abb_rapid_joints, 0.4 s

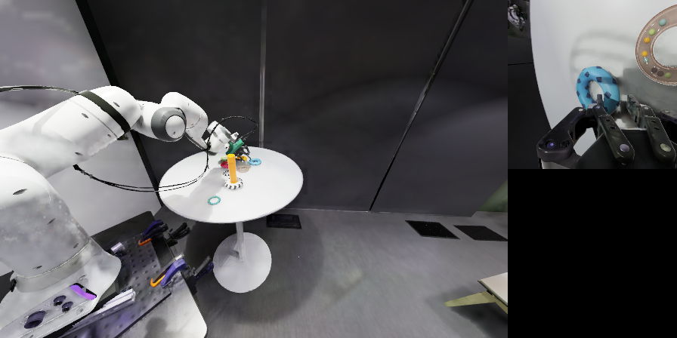R joints 17 65 8 -60 -61 138 3, 826 236 38, 55 -33 -76, -66 38 -65, 37. Camera 192 -485 498, 61 63 -49, 72 -70 -1
MoveAbsJ [17.2,65.3,7.8,-60.4,-60.9,137.7,3.0], vmax, fine, tool0;
g_MoveTo 36.6;

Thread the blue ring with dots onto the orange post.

MoveAbsJ [17.2,69.3,7.5,-55.3,-60.7,138.2,1.7], vmax, fine, tool0;
g_MoveTo 36.0;
